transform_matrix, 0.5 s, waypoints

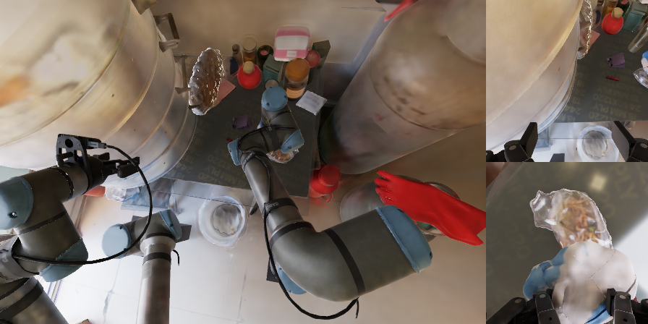R 509 -166 628, 0 0 -100, -73 68 0, 54. L 261 229 954, 50 0 -87, 0 -100 0, 88. Camera 157 -179 1573, 22 11 -97, 16 -98 -8
right matrix: -0.682 -0.731 -0.005 0.509 -0.731 0.682 0.000 -0.166 0.003 0.004 -1.000 0.628; gripper: 0.054
left matrix: 0.867 -0.002 0.499 0.261 0.001 -1.000 -0.005 0.229 0.499 0.004 -0.867 0.954; gripper: 0.088

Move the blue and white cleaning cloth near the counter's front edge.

right matrix: -0.460 -0.888 -0.003 0.447 -0.888 0.460 0.000 -0.127 0.002 0.003 -1.000 0.682; gripper: 0.014
